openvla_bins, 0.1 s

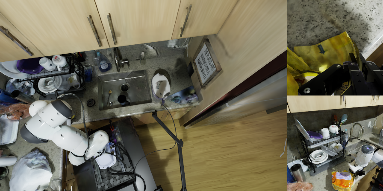R -653 214 1270, 2 21 98, 75 65 -15, 9. Camera 1464, 0 -37 -93

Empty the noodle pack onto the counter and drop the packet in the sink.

136 123 131 126 123 120 1
